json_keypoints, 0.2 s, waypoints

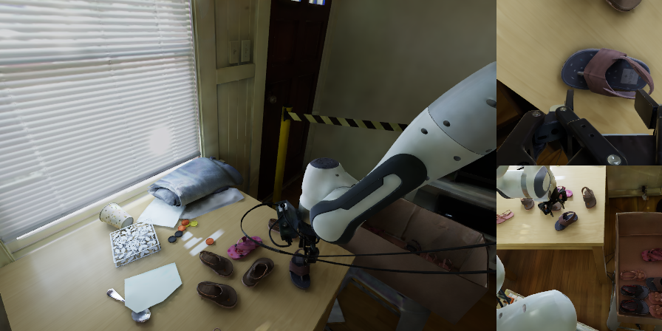R 516 269 115, 0 0 -100, 87 -49 0, 64. Camera 176 702 754, 73 -45 -52, -51 -86 3
{"arm": {"points": [516.4, 269.7, 235.2, 479.9, 290.1, 115.1, 553.0, 248.8, 115.2]}}

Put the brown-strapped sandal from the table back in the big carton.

{"arm": {"points": [516.8, 269.5, 228.1, 480.5, 289.9, 108.1, 553.2, 249.0, 108.1]}}
